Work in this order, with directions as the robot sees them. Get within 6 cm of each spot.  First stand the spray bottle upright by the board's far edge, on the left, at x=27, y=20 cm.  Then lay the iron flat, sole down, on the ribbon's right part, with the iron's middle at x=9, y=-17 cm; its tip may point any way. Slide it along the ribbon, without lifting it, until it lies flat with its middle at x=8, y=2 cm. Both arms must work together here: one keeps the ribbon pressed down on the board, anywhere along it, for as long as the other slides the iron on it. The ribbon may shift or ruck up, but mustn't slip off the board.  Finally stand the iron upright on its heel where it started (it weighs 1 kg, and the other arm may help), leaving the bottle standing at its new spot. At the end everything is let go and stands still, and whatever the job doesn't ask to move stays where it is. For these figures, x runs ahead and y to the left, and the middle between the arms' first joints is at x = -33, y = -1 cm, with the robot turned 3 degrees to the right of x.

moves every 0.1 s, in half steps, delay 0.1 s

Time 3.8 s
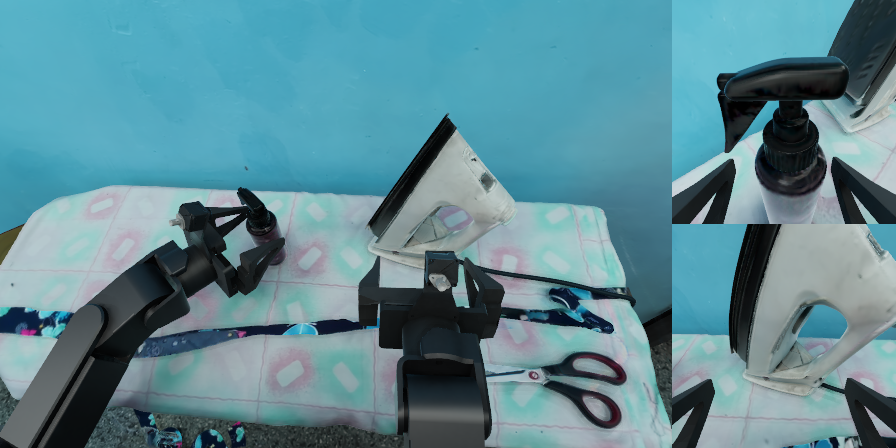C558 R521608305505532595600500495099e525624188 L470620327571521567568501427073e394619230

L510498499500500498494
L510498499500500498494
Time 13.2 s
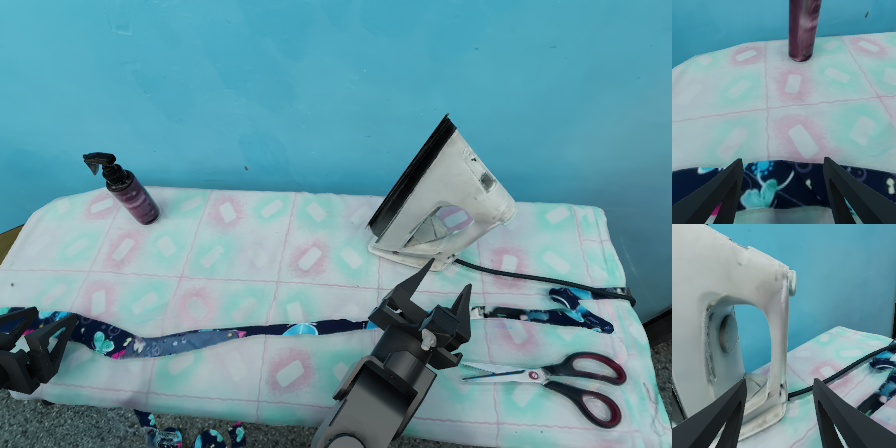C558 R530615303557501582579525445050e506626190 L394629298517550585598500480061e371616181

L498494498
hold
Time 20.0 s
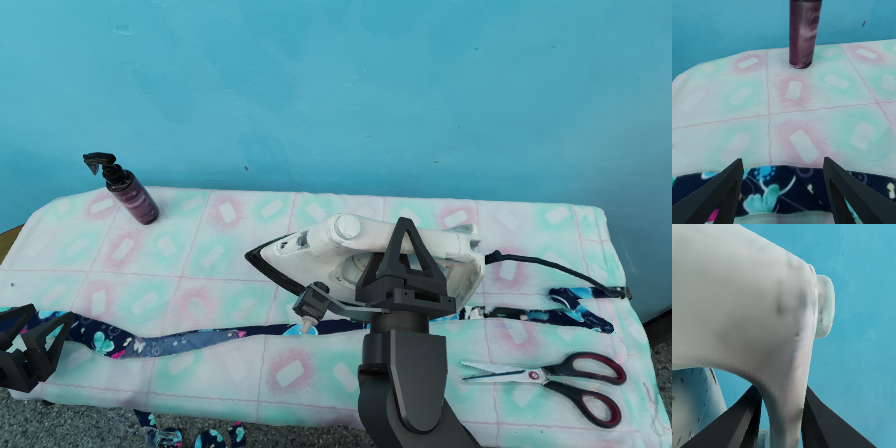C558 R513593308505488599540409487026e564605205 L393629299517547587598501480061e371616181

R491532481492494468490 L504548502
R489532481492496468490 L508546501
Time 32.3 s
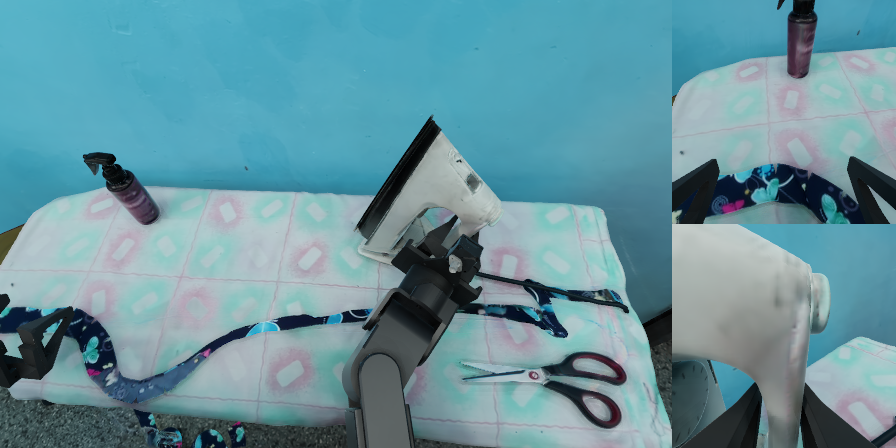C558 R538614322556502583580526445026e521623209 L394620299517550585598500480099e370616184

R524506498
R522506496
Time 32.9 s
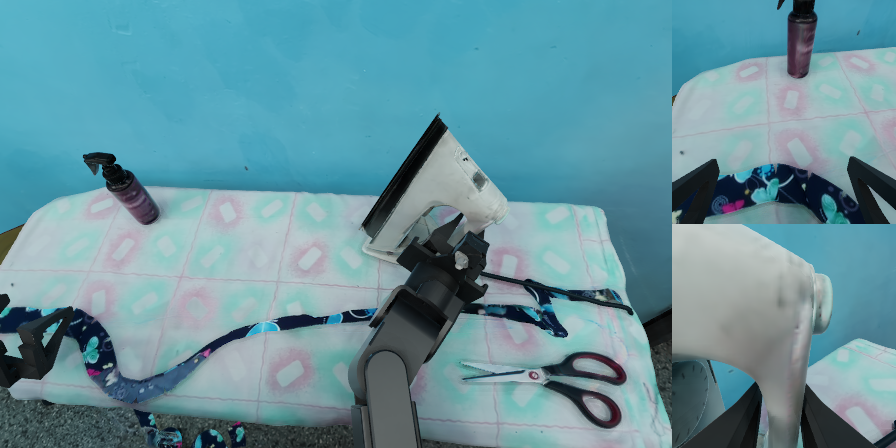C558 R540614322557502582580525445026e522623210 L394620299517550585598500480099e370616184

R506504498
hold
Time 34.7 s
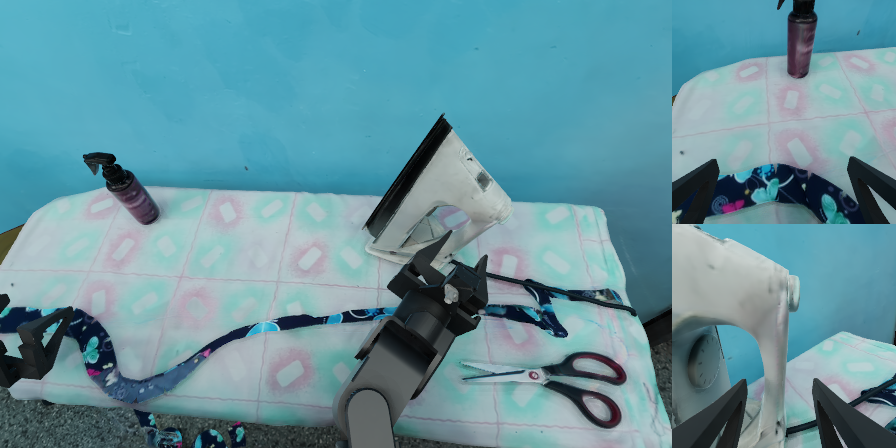C558 R536613312558504581578523442049e519625201 L394620299517550585598500480099e370616184

R459452457e503502480
R468460474504494500500
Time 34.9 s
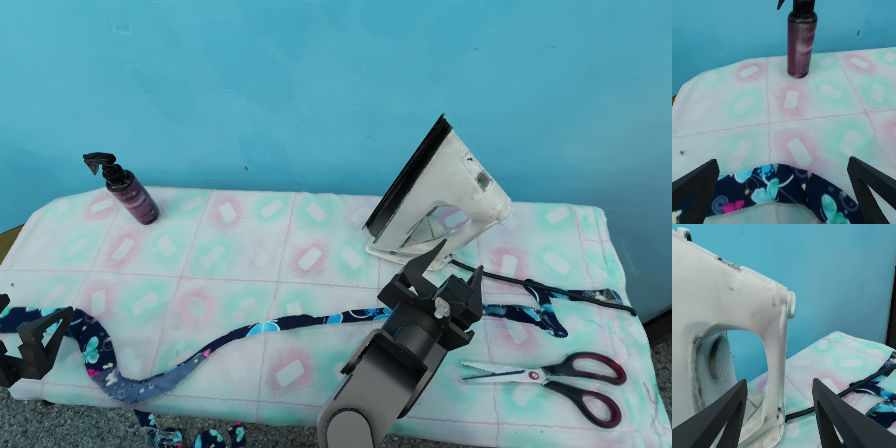C558 R532609307559505581578524442049e519625199 L394620299517550585598500480099e370616184

R491478487
R495492492
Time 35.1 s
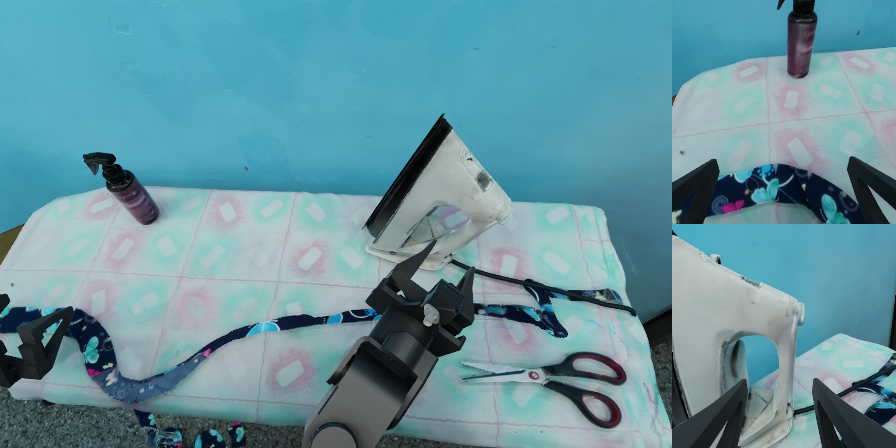C558 R529606305558504582579525443049e519625198 L394620299517550585598500480099e370616184

R500502496
hold
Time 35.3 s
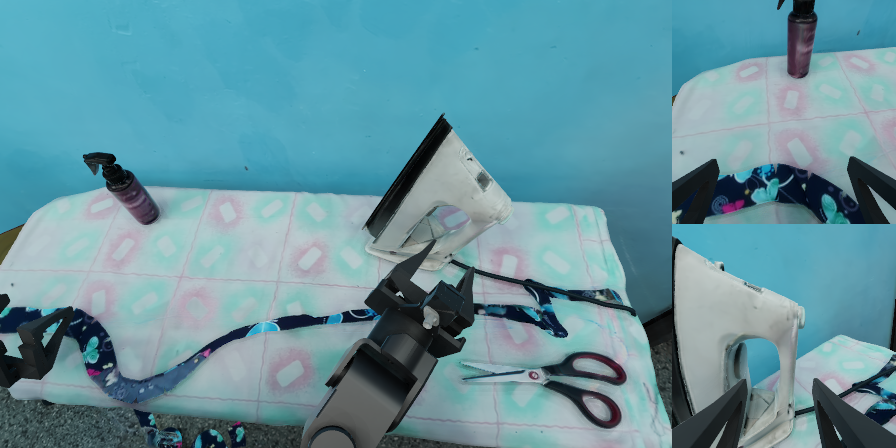C558 R529605304557504582579525444049e519625198 L394620299517550585598500480099e370616184

hold
hold
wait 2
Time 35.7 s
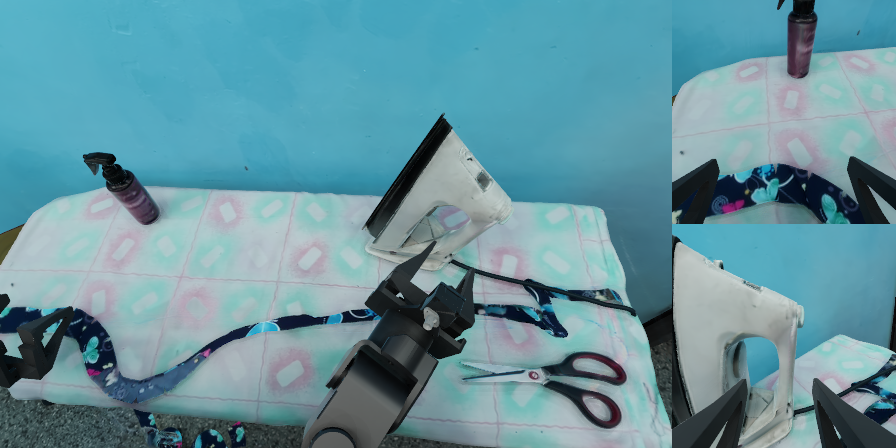C558 R529605304557504582579525444049e519625198 L394620299517550585598500480099e370616184

hold
hold
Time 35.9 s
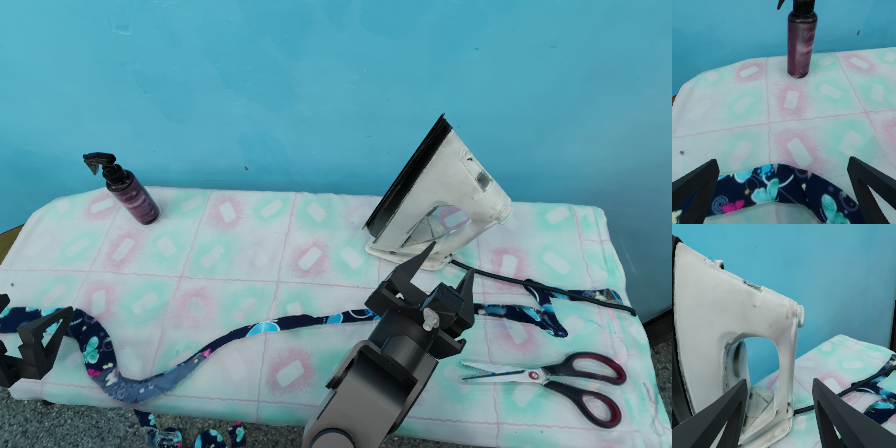C558 R529605304557504582579525444049e519625198 L394620299517550585598500480099e370616184

hold
hold
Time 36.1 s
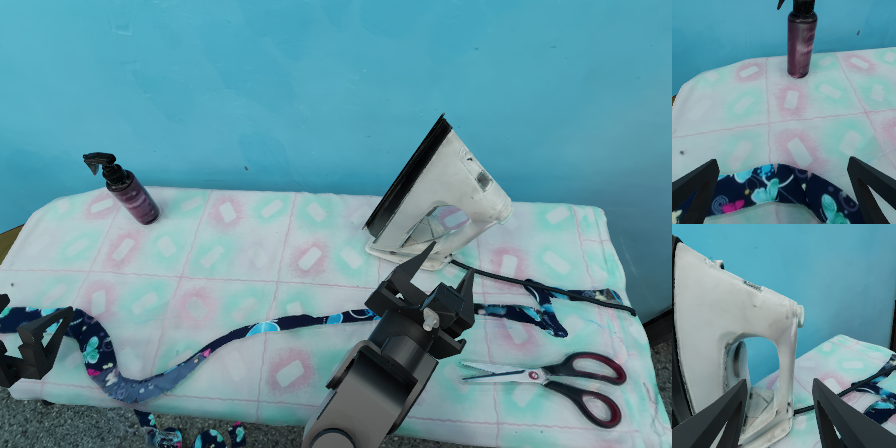C558 R529605304557504582579525444049e519625198 L394620299517550585598500480099e370616184

hold
hold
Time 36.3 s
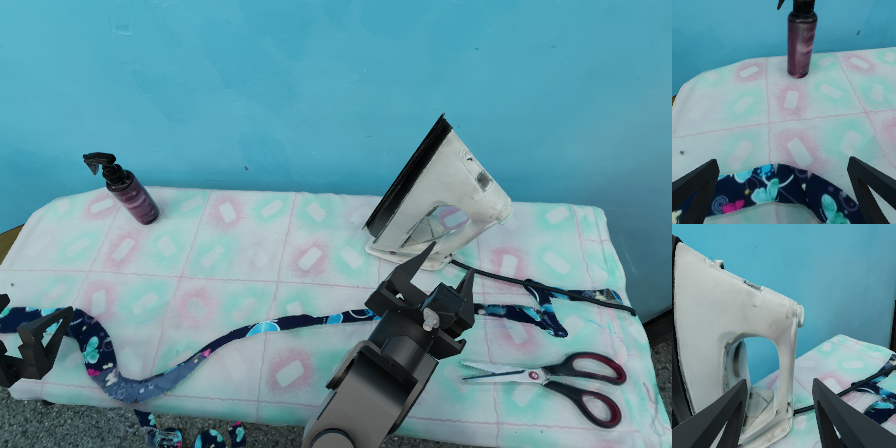C558 R529605304557504582579525444049e519625198 L394620299517550585598500480099e370616184

hold
hold
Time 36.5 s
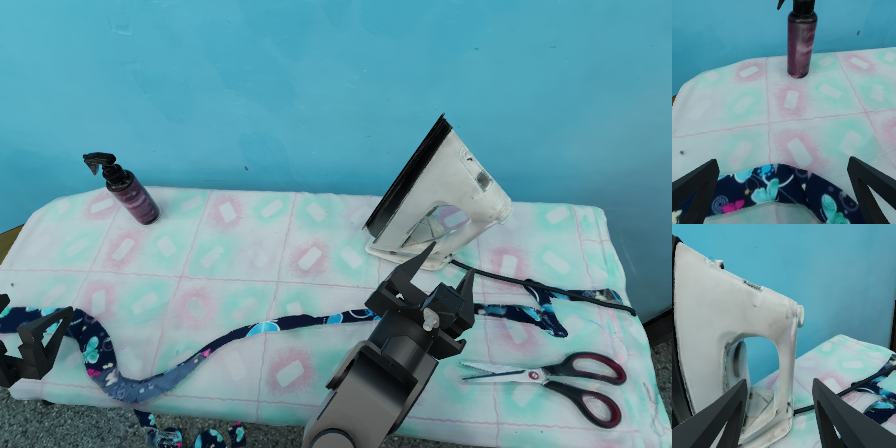C558 R529605304557504582579525444049e519625198 L394620299517550585598500480099e370616184

hold
hold
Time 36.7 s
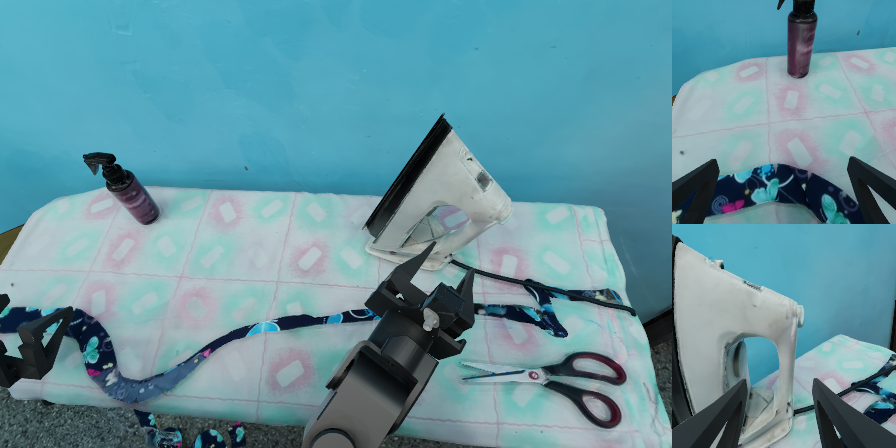C558 R529605304557504582579525444049e519625198 L394620299517550585598500480099e370616184

hold
hold
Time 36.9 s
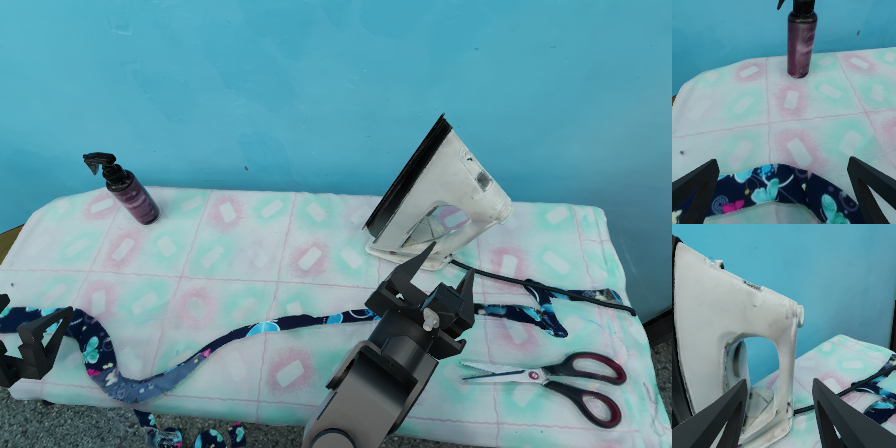C558 R529605304557504582579525444049e519625198 L394620299517550585598500480099e370616184

done
